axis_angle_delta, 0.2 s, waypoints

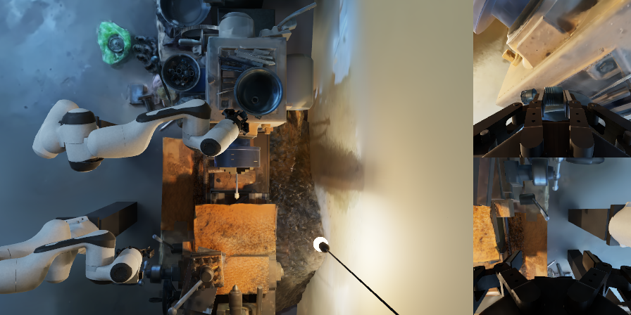R 321 -253 309, -5 1 -100, -100 1 5, 85. L 755 308 359, 36 41 -84, -73 69 2, 25. Camera 689 141 1981, 3 0 -100, 100 1 3

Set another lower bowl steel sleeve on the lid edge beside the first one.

left position: 1.9 -0.2 -1.2; rotation: -0.70 -0.16 -0.70 2.1; gripper: 0.0
